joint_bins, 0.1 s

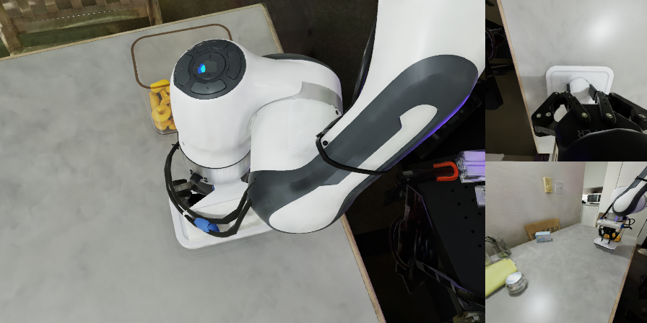R joints -12 20 -3 -133 2 153 73, 501 -137 65, -1 0 -100, 100 -2 -1, 49. Camera 554 161 819, -12 -43 -90, -96 27 0

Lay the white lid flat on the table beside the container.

128 130 128 128 128 129 128 25
